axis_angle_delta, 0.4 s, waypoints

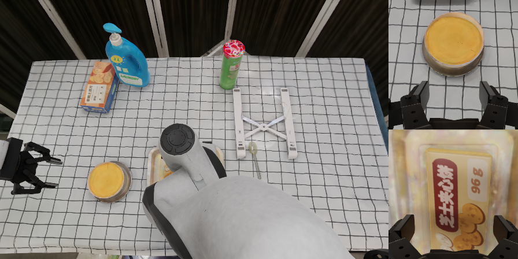R 404 47 64, 5 1 -100, -99 -10 -5, 85. L 335 410 154, 5 -50 -87, -100 -10 0, 55. Camera 227 -13 839, 38 5 -92, 10 -100 -2

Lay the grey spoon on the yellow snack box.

right position: -0.1 -0.2 1.5; rotation: -0.99 0.17 0.03 0.4
left position: 0.0 0.0 0.0; rotation: -0.45 -0.87 0.20 0.1; gripper: 5.5
